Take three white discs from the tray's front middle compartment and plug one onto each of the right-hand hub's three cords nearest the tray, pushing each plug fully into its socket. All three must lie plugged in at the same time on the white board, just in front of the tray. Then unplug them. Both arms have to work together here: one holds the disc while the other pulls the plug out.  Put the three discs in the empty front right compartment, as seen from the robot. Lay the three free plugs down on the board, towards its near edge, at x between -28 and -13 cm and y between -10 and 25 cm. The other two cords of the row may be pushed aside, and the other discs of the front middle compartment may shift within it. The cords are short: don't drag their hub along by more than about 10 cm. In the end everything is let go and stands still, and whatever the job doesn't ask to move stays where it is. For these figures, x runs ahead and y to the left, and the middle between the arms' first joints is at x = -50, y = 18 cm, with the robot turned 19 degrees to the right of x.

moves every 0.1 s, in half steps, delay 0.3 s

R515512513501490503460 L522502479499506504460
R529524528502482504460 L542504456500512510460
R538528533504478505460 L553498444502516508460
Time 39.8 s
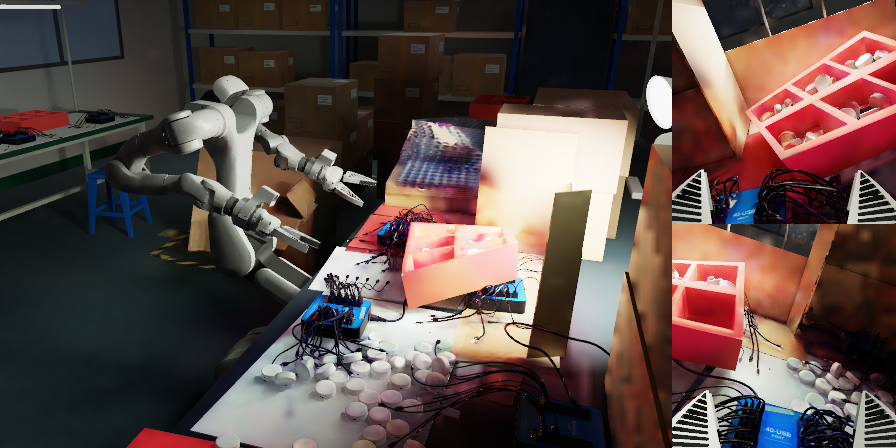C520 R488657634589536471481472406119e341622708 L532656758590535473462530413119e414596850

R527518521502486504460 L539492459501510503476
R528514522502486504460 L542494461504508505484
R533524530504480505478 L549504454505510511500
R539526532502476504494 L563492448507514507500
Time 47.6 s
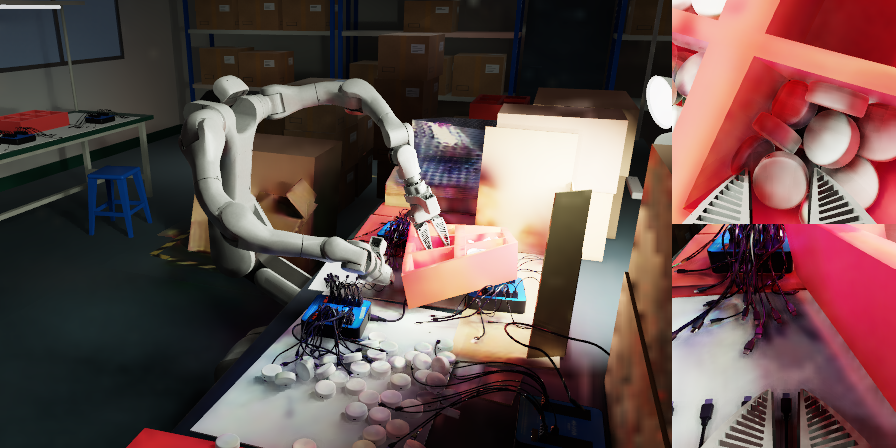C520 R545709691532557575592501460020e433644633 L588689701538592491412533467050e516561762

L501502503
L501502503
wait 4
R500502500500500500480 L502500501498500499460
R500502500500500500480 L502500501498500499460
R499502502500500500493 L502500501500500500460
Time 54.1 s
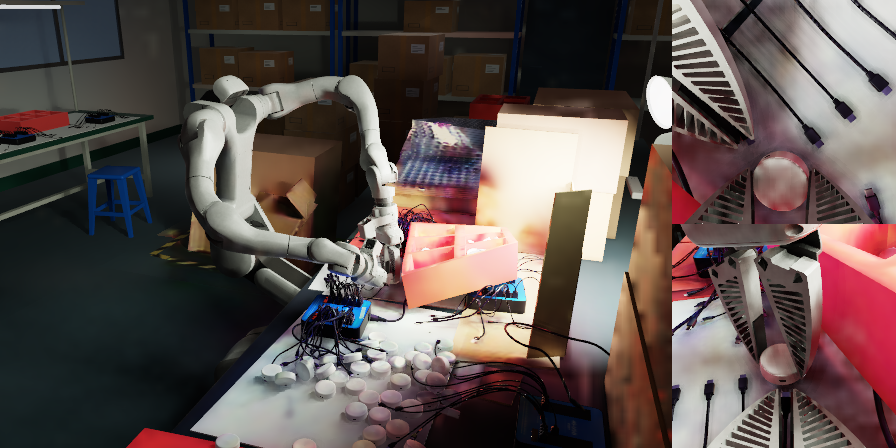C520 R543706681539555574587503452008e425643626 L548708692512599492452513587047e513560752

R503502514
R504504512
R504504512
R504504512
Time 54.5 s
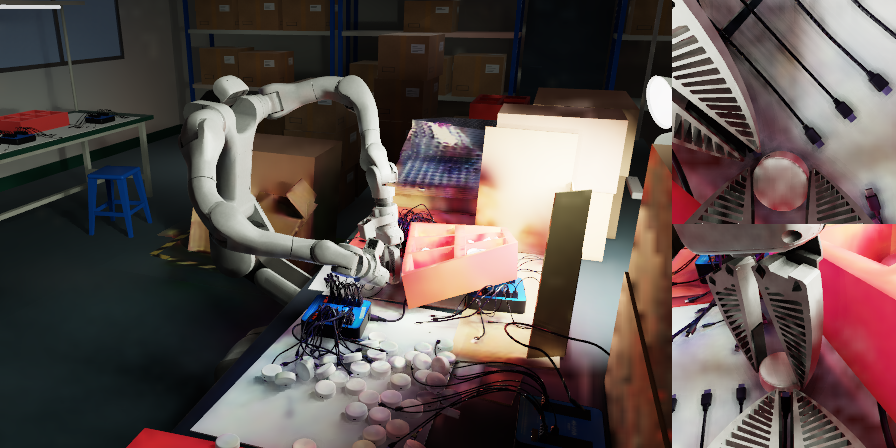C520 R544705683539554575588504452008e427643628 L548708692512599492452513587047e513560752

R504504515
R505502518
R504500519 L496498495
R503498517 L495498494
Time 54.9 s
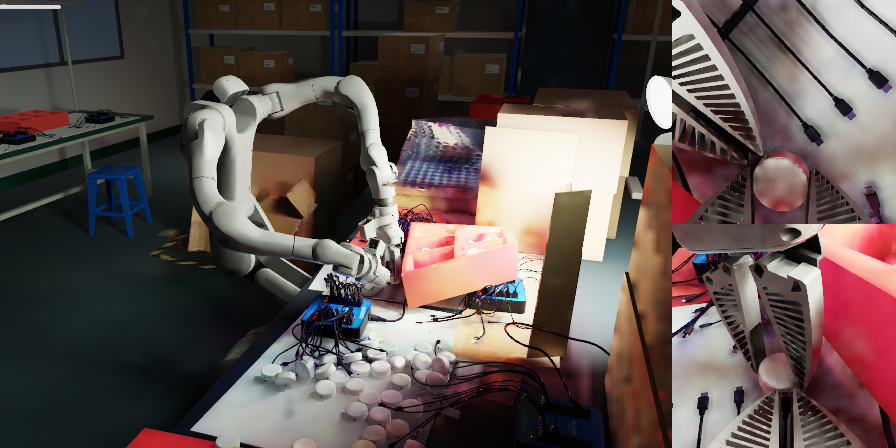C520 R545706684539555574588504452008e428643628 L548708693513599492452513587047e513560752

R501498516 L493498493
R500496514 L493498493
R500496514 L491498492
R500496514 L491498492
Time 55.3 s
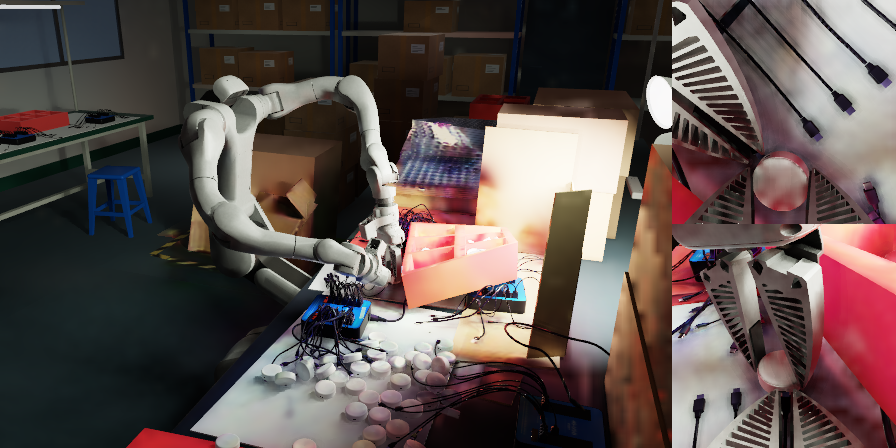C520 R546707685539555574587504452008e428643629 L549708693513599493451513586047e513560752

R498496513 L492498490
R498496513 L492498490
R500496514 L491498492
R498496513 L491498492
R497496515 L491498492
R497496515 L491498492
R496496517 L491498492
R494496515 L492498490
R494496515 L492498490
R495496514 L491498489
R496496512 L491500492
R498498510 L493500495
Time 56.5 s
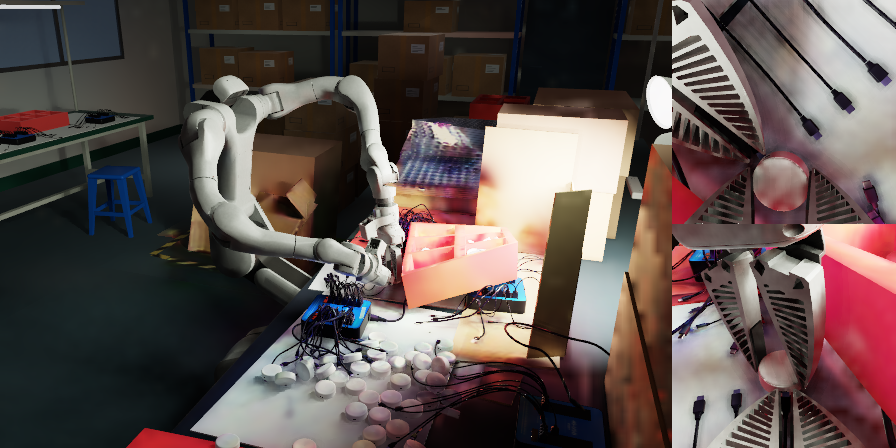C520 R545707686539555574587503452008e428643629 L549708693513599493451513586047e513560752

R497498508 L495500497
R497498508 L495500497
R497498508 L495500497
R497498508 L495500497
R495498504500498500514 L495500497499500502518
R492498497500498500513 L495500497499500502518
R488492489500498500511 L494482498500500500517
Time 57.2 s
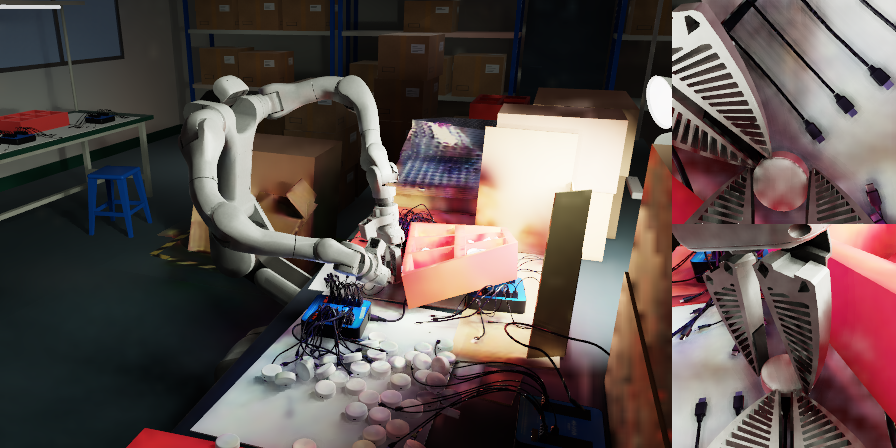C520 R545706686539555574588503452008e428643629 L549708693513599492452513587047e513560752

R486490478 L496464502
R488488479 L499440504
R490490486 L500426507
R493494493 L501440506
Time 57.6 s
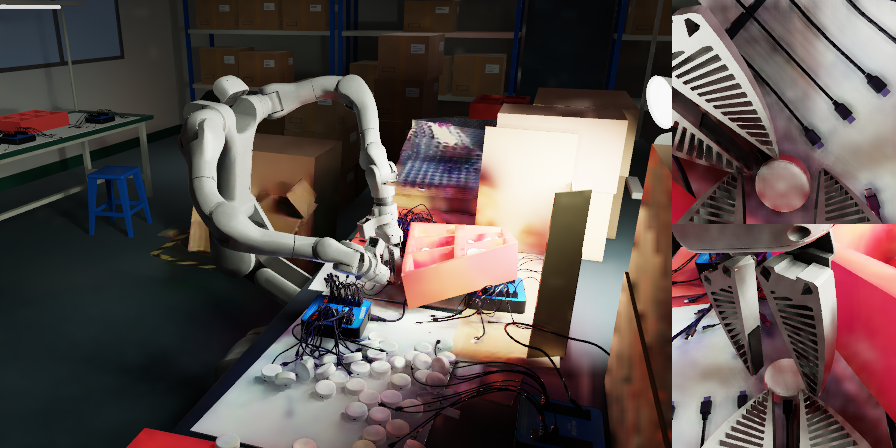C520 R544705685538555574588503453019e427643628 L547705692512599492453513587062e512557753

R490500500500498500500 L489446512
R488502506500496500500 L473442518502496501500e493458539
R487504508500494500500 L467434519e491454545
R489504505 L486460517
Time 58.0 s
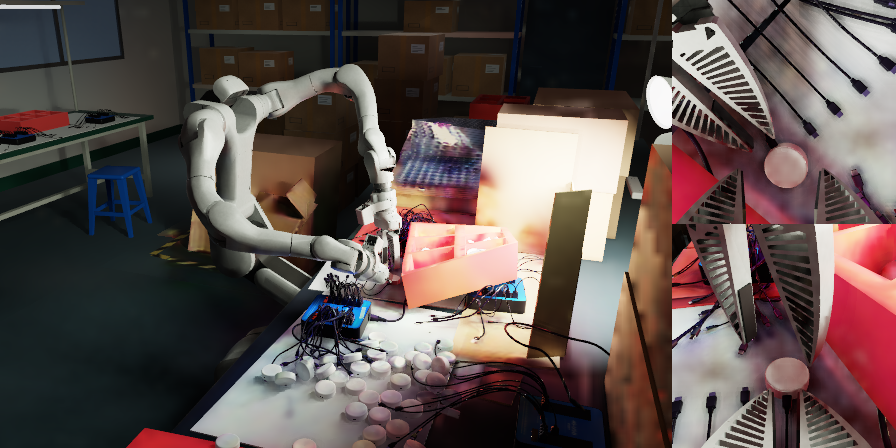C520 R543703683538555575588502453019e426642626 L545694693512599492452513587063e511549757

R489506505497496501500 L510456514498484503500
R486506510497494501500 L520438516494470508500
R488506506497494501500 L524448512497476505500
R488506506497494501500 L535456510497474505500
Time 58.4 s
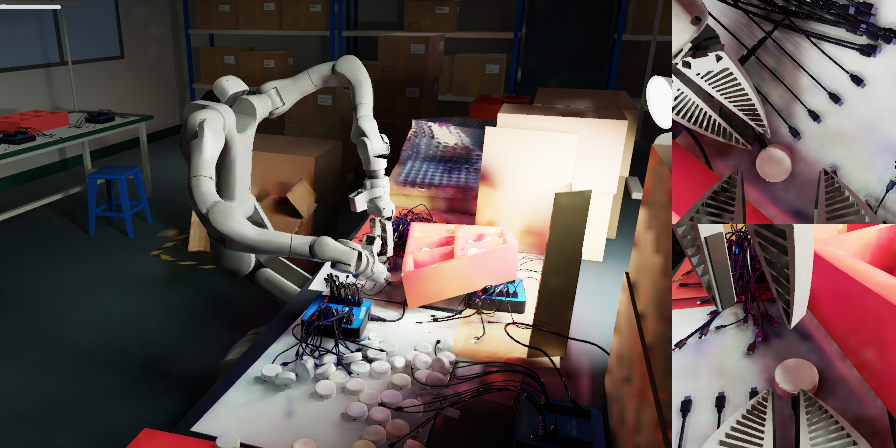C520 R541703684536554576589503455019e426642626 L540685695511599492450513586063e509543762

R486504510496492499500 L540454509496466509500
R484506513496492499500 L551448511494462508500
R484504513497492501500 L551448511494462508500
R482506512497490501500e505490489 L551448511495462511500
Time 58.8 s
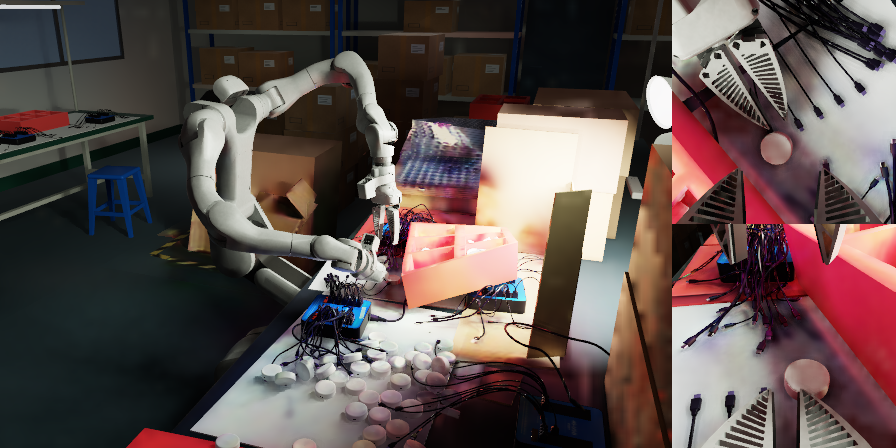C520 R539704687533556576591502459019e426642626 L545674696507599491432511572063e509540767

R485504511496490499500e504488488 L554448510495460511500e505506513
R498496499 L551450511495460511500e506508509
L545458516494460513500
R499504497 L544462511495462511500
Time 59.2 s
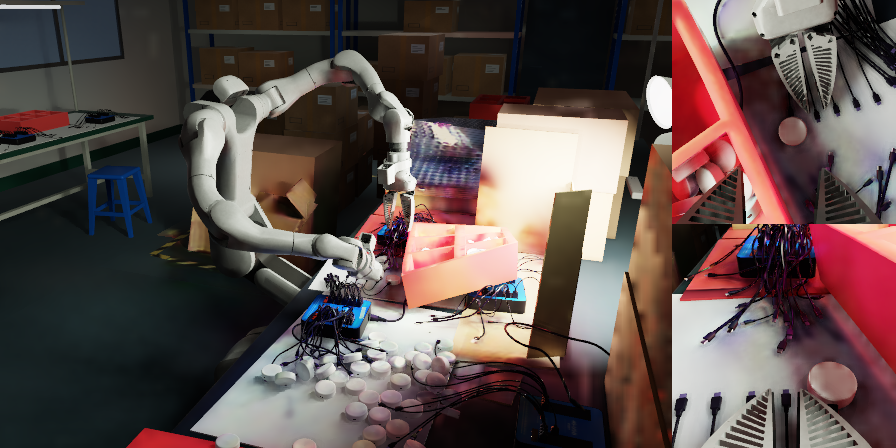C520 R535705690528557577594502465019e427641625 L555663697503599488415509552063e509539769

R499504497 L542466510495462511500
L534480504495462511500
L530490502496462512500
L524504500495462514500
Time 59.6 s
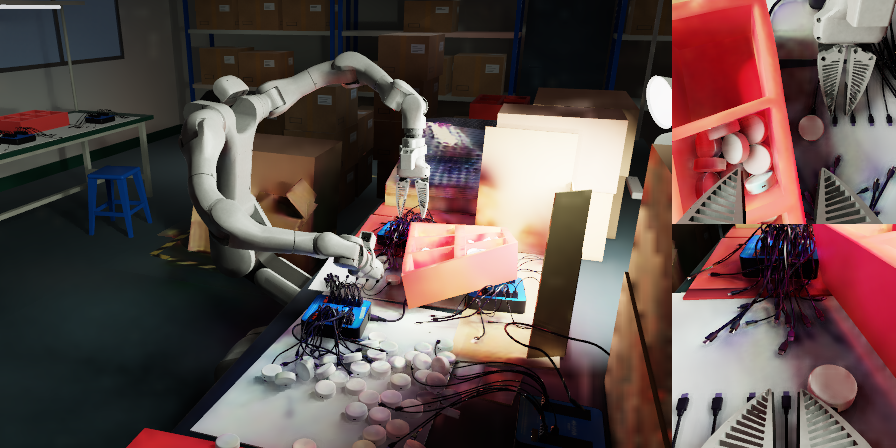C520 R535704690527557577594501466019e427641625 L564655699499599483404504528063e509541769

Re500492490 L521514498494462513500
Re500492490 L519526501495462511500
R505494496 L516532499496462512500
R502496501 L512542496495462514500
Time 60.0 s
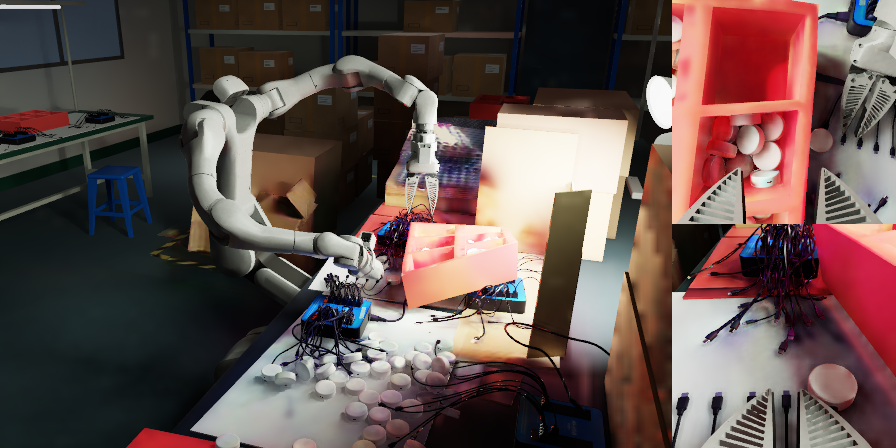C520 R535705690527557577594501466019e427640624 L569653698497598479400498505063e510544766

L509550494495462514500
L508556496496462512500
L506558495496462512500
L503560495495462514500
